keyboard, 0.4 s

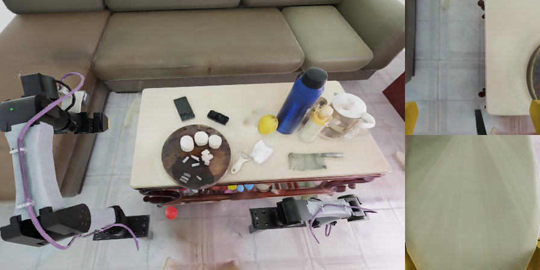R 639 1238 225, 35 82 45, 91 -18 -37, 79. L -382 527 366, -2 88 48, 100 -1 6, 93. Camera 1290, 0 85 53, 100 0 0

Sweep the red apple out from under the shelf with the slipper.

R> d3 s2 q1 x40
